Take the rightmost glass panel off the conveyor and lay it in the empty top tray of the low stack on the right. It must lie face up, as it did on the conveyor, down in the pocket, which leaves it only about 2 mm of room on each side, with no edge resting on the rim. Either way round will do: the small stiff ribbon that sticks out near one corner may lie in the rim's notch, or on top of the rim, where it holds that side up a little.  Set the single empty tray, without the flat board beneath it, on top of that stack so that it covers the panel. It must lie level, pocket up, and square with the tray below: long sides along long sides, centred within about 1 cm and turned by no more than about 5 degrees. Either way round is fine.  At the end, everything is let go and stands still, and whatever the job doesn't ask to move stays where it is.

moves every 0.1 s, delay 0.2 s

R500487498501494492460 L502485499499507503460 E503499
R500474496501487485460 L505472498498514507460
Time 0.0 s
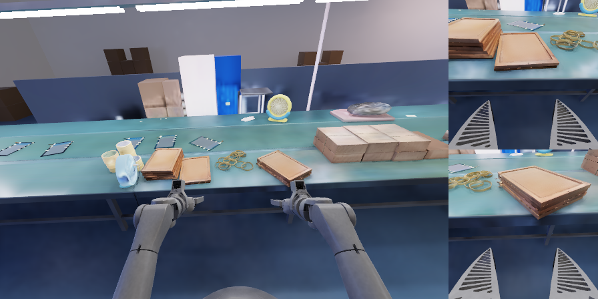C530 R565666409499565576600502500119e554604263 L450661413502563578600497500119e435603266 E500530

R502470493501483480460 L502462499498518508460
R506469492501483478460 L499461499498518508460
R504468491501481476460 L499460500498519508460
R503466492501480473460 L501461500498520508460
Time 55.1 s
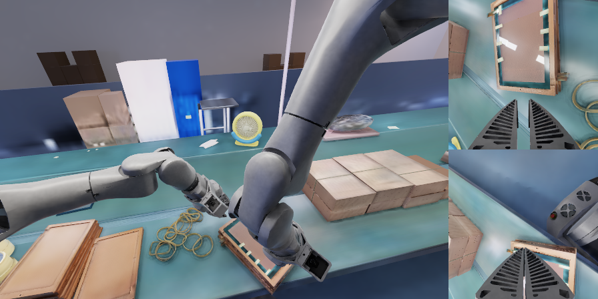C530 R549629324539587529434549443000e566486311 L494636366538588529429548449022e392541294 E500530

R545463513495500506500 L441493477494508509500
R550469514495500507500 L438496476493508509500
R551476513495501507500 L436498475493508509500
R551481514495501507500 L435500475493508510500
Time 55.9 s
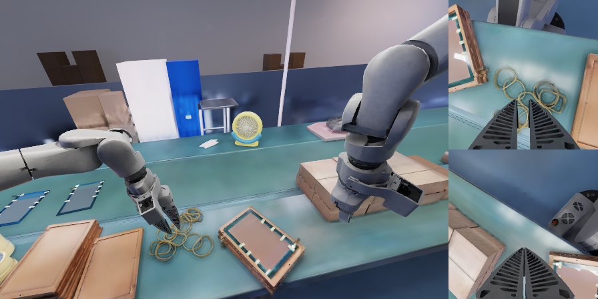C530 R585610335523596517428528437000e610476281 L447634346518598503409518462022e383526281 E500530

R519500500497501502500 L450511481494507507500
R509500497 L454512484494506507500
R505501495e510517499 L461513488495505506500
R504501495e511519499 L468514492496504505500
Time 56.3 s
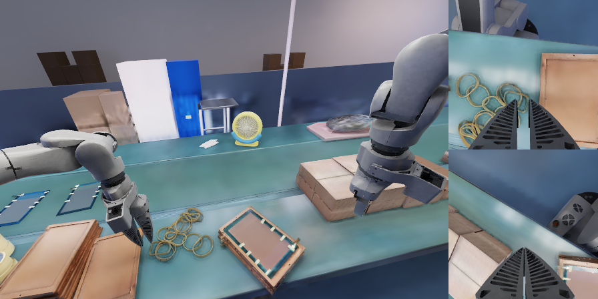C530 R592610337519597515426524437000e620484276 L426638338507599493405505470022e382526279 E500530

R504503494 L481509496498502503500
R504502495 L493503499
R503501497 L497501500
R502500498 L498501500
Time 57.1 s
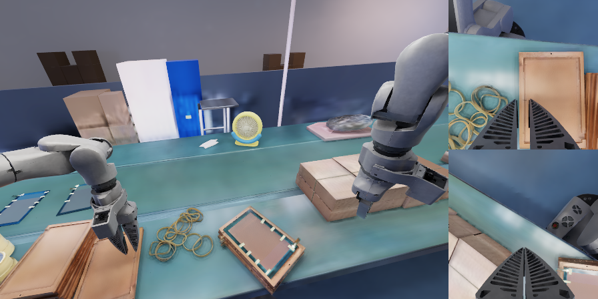C530 R594610336519597513426523437000e622488276 L418641336503599489404500473022e383526280 E500530

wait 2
L500507501
L501513502
L502516502
L502517501
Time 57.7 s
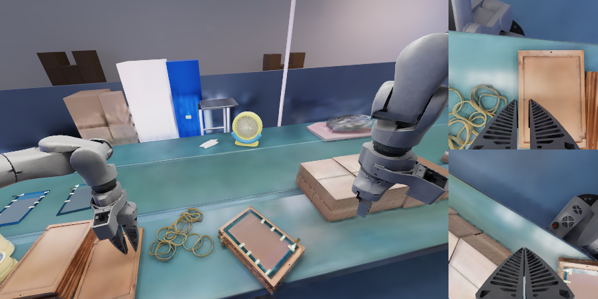C530 R594610336520597513426524437000e622488276 L418644337502599490404500473022e383527281 E500530

L502517500
L502517500e503500507
L502513500e503498507
L501502509
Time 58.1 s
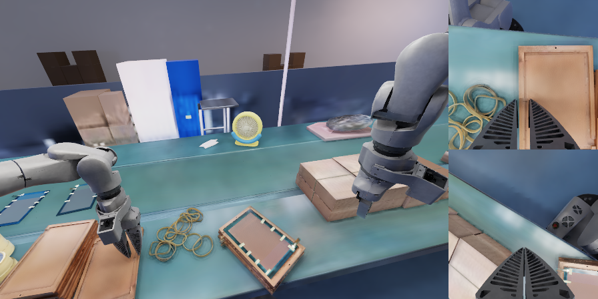C530 R594610336520597513426524437000e622488276 L418652335502599488403499474022e384529283 E500530

L500502505
L500503501
L500502501
hold
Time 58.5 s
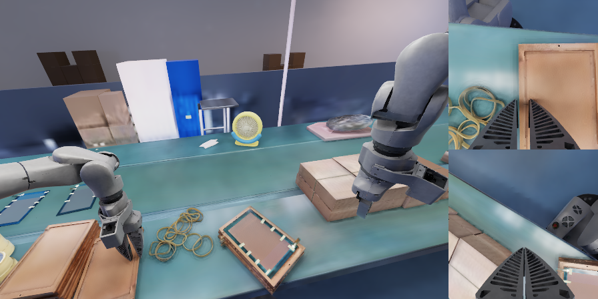C530 R594610336520597513426524437000e622488276 L419653337503599489403500474022e385529284 E500530

hold
Le501495502
Le501495502
L500500500 B500500500
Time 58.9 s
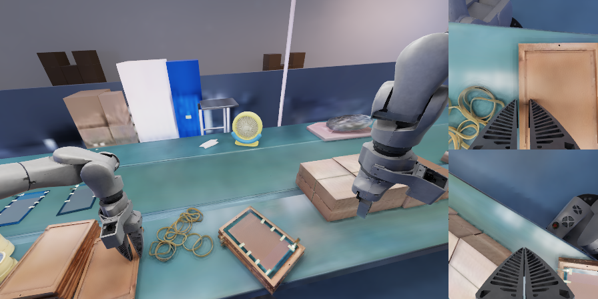C530 R594610336520597513426524437000e622488276 L419653337502599489404500474022e385529284 E500530

L500500500500500500500
L499499493
L500497497
L501497499
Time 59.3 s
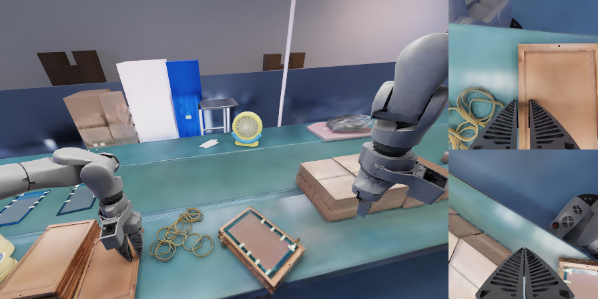C530 R594610336520597513426524437000e622488276 L418653336502599489404499474022e385529284 E500530

L501498499
hold
hold
hold
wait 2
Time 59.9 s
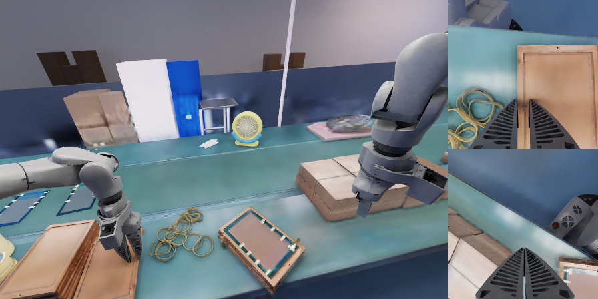C530 R594610336520597513426524437000e622488276 L418653336502599488404499474022e385529284 E500530

hold
L501500502
L502500503
L502500504501500500500
L501501504
L501502504
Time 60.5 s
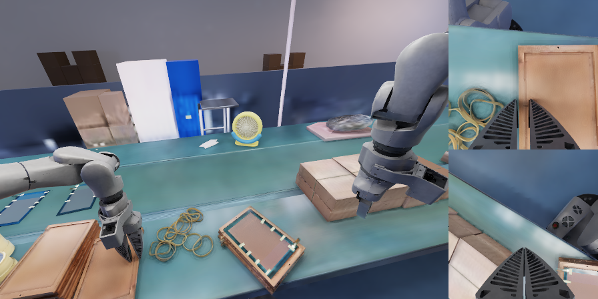C530 R594610336520597513426524437000e622488276 L419652336502599488403499474022e385529284 E500530

L500502503
L499502502e500494501
L499502502e500494501
L499497507
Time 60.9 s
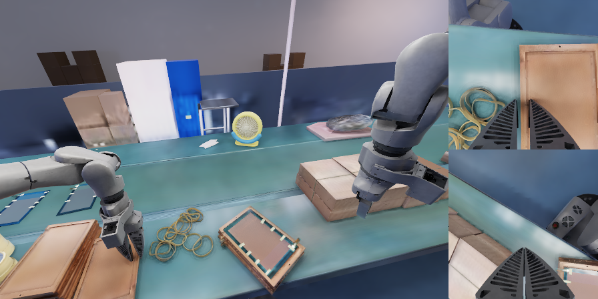C530 R594610336520597513426524437000e622488276 L419653336503599488403499474022e385529285 E500530

L499499504
L498502499
hold
hold
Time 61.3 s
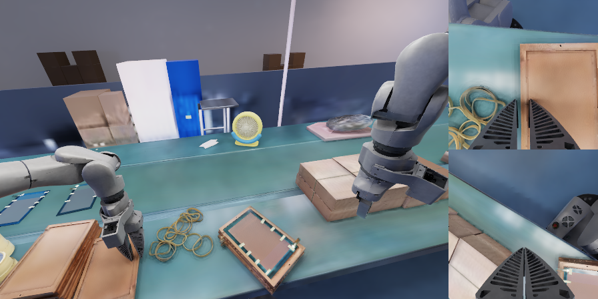C530 R594610336520597513426524437000e622488276 L419653337502599489403499474022e385528285 E500530

hold
hold
hold
L500501500501500499496
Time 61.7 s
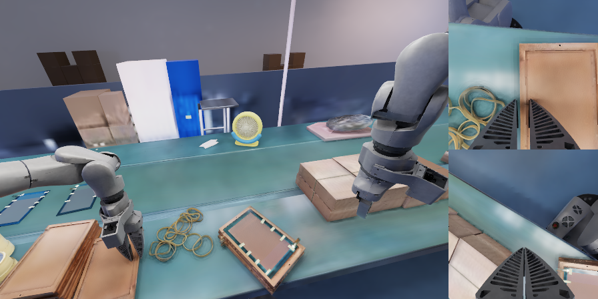C530 R594610336520597513426524437000e622488276 L419653337502599489403499474022e385528285 E500530

hold
L500500498
hold
hold
hold
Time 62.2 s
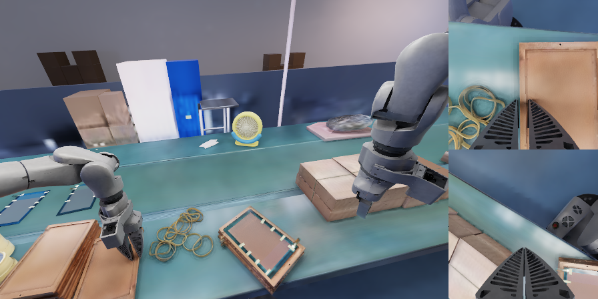C530 R594610336520597513426524437000e622488276 L419653337503599490404500474018e385528285 E500530

L500500499500500500482
L501500500500500500482
L500500500500500500491
L500500500500500500491
L500500500500500500491
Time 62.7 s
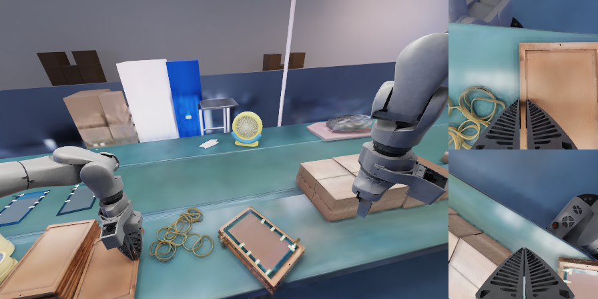C530 R594610336520597513426524437000e622488276 L419653337503599490403500474010e385527285 E500530

L500498500
L500497500
L501491501
L503486501
L505482502
L506481503
L504488503e501490502
L501495502e501493503
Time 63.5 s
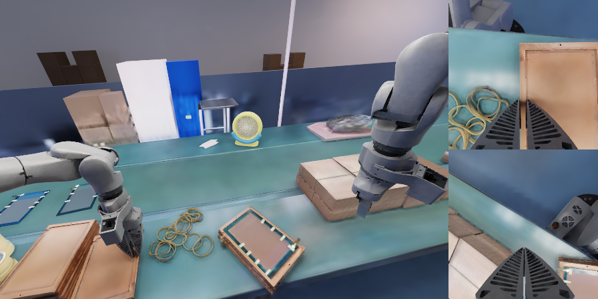C530 R594610336520597513426524437000e622488276 L421647337503599489403500474010e384526284 E500530

L501494508
L500497505
hold
hold
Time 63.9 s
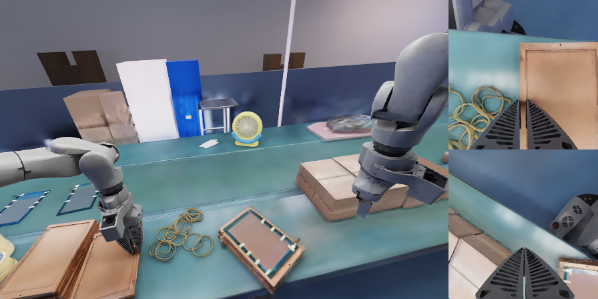C530 R594610336520597513426524437000e622488276 L421646337503599489403500474010e384524284 E500530

hold
hold
L510493502
L520485504
L533483505
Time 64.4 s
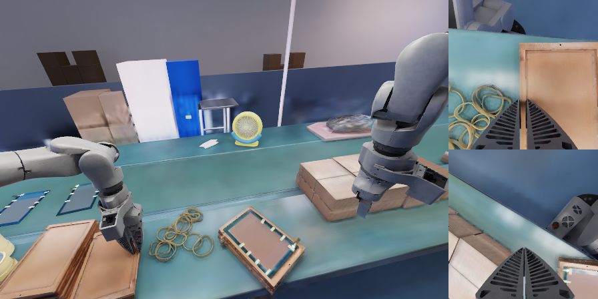C530 R594610336520597513426524437000e622488276 L422645338503599490404500473010e385523285 E500530

L540484508
L549486509500498500491e514491524
L555487510500496500491e518489529
L561484518502494500491
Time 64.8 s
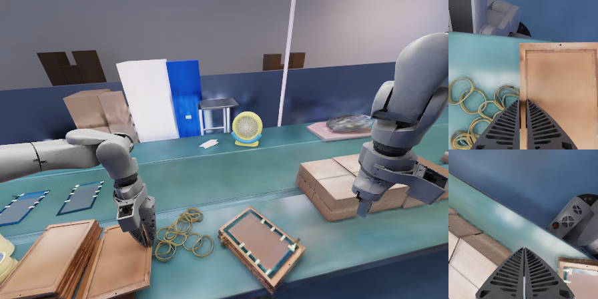C530 R594610336520597513426524437000e622488276 L437640339503599488404499472010e388522291 E500530

L564487516501493500491
L568492511499492500491
L570493511499491500491
L571494513500491501491e547490538
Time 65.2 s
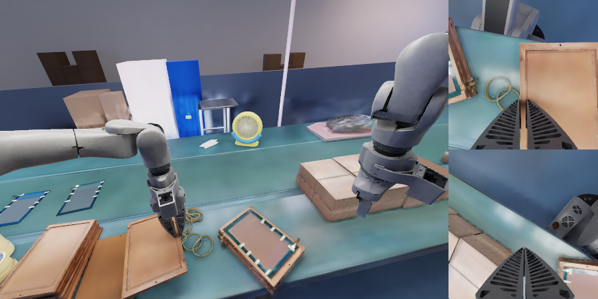C530 R594610336520597513426524437000e622488276 L463635346505599490408501461010e399519304 E500530

L572495513500491501491e553489536
L573495516501492500500
L572497513500492500500
L571501510500492500500
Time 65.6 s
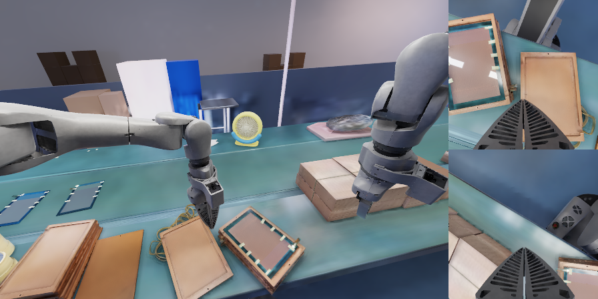C530 R594610336520597513426524437000e622488276 L491633352505599491414500448000e417517316 E500530

L500500500500500500500
L500500500500500500500
L507499505
L512500500
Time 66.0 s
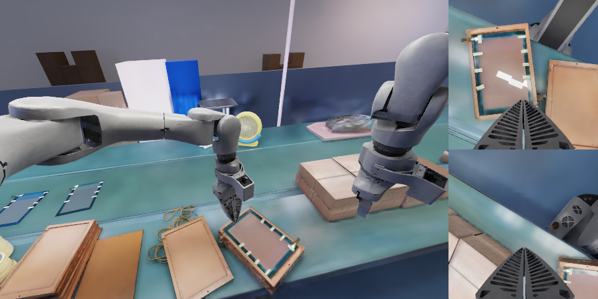C530 R594610336520597513426524437000e622488276 L502633355506600492418500443000e429518321 E500530

L501502497
L500501497
L500501497
L493502499500500501500e498498499
